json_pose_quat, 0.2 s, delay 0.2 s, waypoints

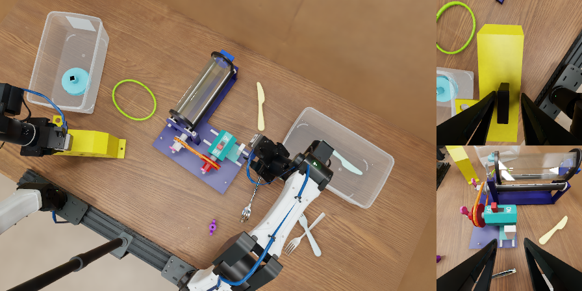R 414 -209 145, 7 74 -67, 99 -10 -1, 44. L 168 280 148, 9 -26 -96, -90 -43 3, 39. Camera 271 -180 959, 14 8 -99, 49 -87 0
{"right": {"position": [0.414, -0.209, 0.145], "rotation": [0.276, -0.679, -0.610, -0.301], "gripper": 0.044}, "left": {"position": [0.168, 0.280, 0.148], "rotation": [0.085, 0.838, -0.528, 0.108], "gripper": 0.039}}

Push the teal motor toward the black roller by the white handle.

{"right": {"position": [0.413, -0.209, 0.145], "rotation": [0.277, -0.682, -0.607, -0.297], "gripper": 0.045}, "left": {"position": [0.169, 0.281, 0.159], "rotation": [0.082, 0.838, -0.528, 0.107], "gripper": 0.040}}
